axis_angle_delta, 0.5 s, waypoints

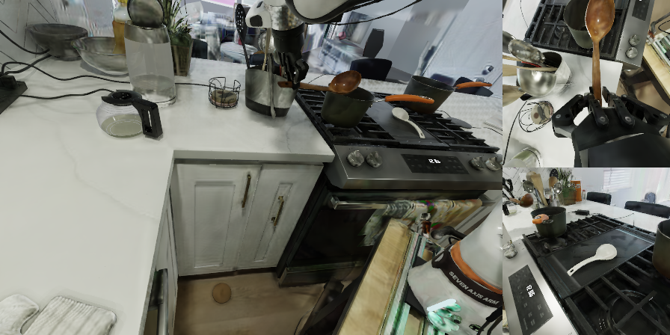R 577 -23 191, -5 -51 -86, -90 40 -19, 23. Camera 267 555 380, 44 -64 -63, -74 -65 16

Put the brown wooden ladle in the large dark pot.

position: -7.7 -16.9 9.6; rotation: 0.32 -0.87 -0.37 14.2; gripper: 0.0
